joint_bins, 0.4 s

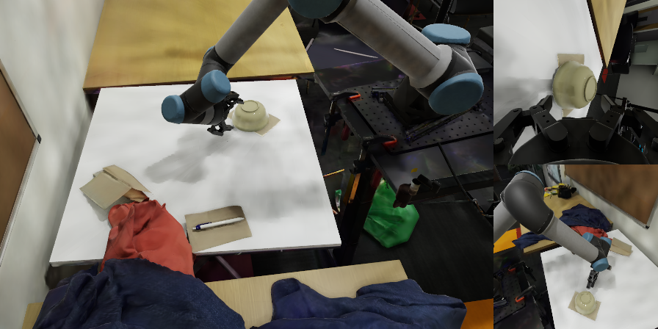R joints -203 -33 85 -100 -131 54, 493 -240 71, -72 -41 -55, -48 -28 83, 85. Camera 758 761 912, -20 -66 -72, -96 29 0

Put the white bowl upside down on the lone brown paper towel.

129 120 128 137 129 129 254
